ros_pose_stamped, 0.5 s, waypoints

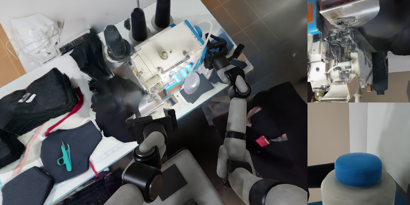R 539 -450 98, 96 -17 -20, -20 1 -98, 88. L 408 -90 233, 60 -24 -77, 37 93 0, 89. Camera 320 -45 842, 18 -12 -98, -56 -83 0
right_pose: {position: {x: 0.5391, y: -0.4501, z: 0.0978}, orientation: {x: -0.505, y: 0.587, z: -0.492, w: 0.399}}
right_gripper: {position: 0.0883}
left_pose: {position: {x: 0.4082, y: -0.0903, z: 0.2326}, orientation: {x: 0.175, y: 0.924, z: -0.064, w: 0.335}}
left_gripper: {position: 0.0889}

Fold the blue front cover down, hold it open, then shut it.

right_pose: {position: {x: 0.5393, y: -0.4500, z: 0.0998}, orientation: {x: -0.507, y: 0.584, z: -0.491, w: 0.402}}
right_gripper: {position: 0.0900}
left_pose: {position: {x: 0.3957, y: -0.1139, z: 0.1964}, orientation: {x: 0.153, y: 0.912, z: -0.061, w: 0.376}}
left_gripper: {position: 0.0900}
